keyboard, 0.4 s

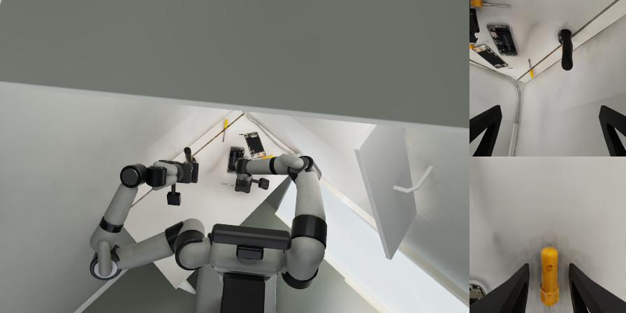R 66 1229 500, 4 100 6, -19 7 -98, 35. L -168 926 443, 10 84 54, -99 4 11, 89. Camera 1245, 2 88 47, 100 -2 0

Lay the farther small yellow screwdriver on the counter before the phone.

R> r22 L> x1
